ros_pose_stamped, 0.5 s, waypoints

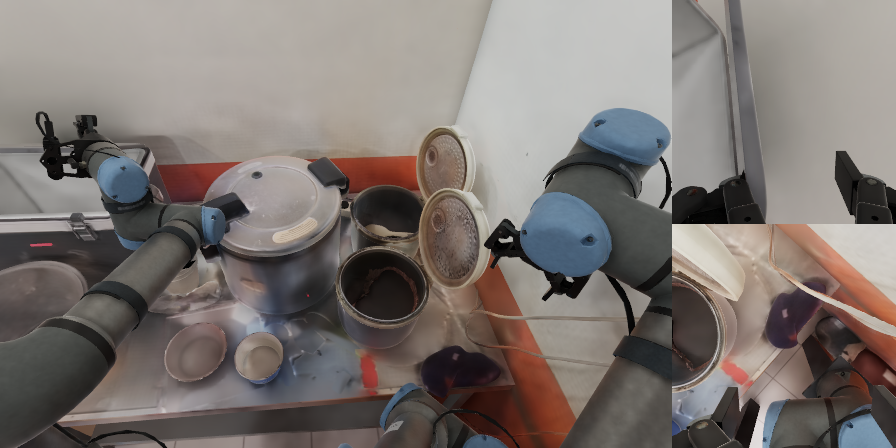R 241 -352 489, 7 -6 -100, -73 -69 -1, 88. L 650 541 534, 73 66 -16, 37 -19 91, 52. Camera -81 -9 999, 68 -5 -73, -5 -100 1
right_pose: {position: {x: 0.2410, y: -0.3522, z: 0.4888}, orientation: {x: 0.917, y: -0.396, z: 0.042, w: 0.012}}
right_gripper: {position: 0.0876}
left_pose: {position: {x: 0.6495, y: 0.5409, z: 0.5343}, orientation: {x: 0.441, y: 0.619, z: 0.634, w: 0.142}}
left_gripper: {position: 0.0524}

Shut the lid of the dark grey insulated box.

right_gripper: {position: 0.0873}
left_pose: {position: {x: 0.6296, y: 0.5420, z: 0.5093}, orientation: {x: 0.423, y: 0.645, z: 0.615, w: 0.165}}
left_gripper: {position: 0.0530}
